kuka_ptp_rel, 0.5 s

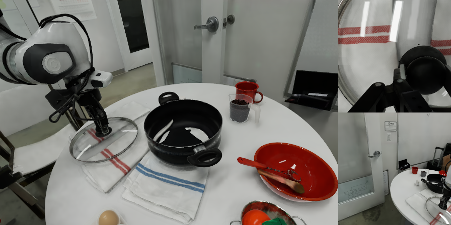R joints 17 50 0 -126 -5 176 23, 464 157 68, -2 0 -100, 0 100 0, 46. Camera 335 -374 418, 54 63 -55, 70 -70 -12

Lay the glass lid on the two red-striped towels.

PTP_REL {A1 0.14, A2 2.07, A3 -0.07, A4 1.31, A5 0.03, A6 0.79, A7 0.09}
GRIP(5.5)
